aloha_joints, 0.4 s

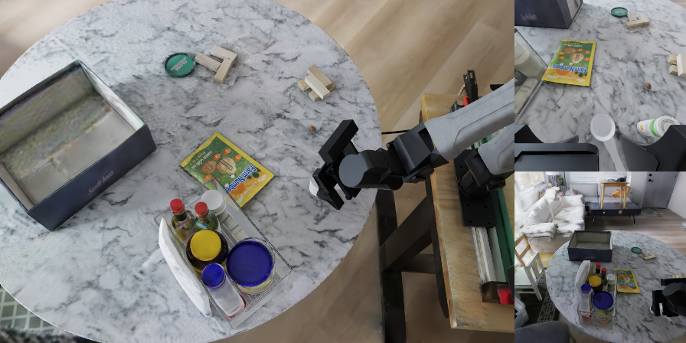R joints 19 87 48 -18 33 41, 340 43 62, 61 -37 -70, -53 -85 -2, 71. Camera 468 454 905, 4 -46 -89, -100 -7 -1
[0.324, 1.523, 0.844, -0.309, 0.574, 0.719, 0.96]

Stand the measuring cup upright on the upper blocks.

[0.273, 1.590, 0.843, -0.235, 0.555, 0.659, 0.95]
